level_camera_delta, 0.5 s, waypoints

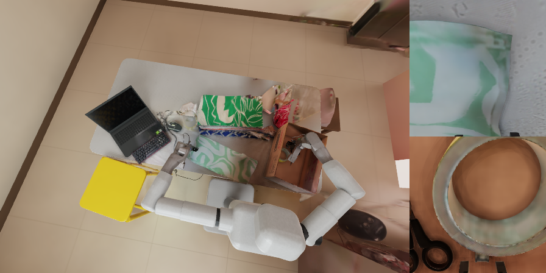R 643 1215 266, 3 100 6, -84 -1 55, 25. L -85 1194 261, 21 94 28, -90 7 42, 45. Camera 1251, 0 96 28, 100 0 0

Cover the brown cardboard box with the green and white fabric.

R500496501501500500499 L495542514500500500501
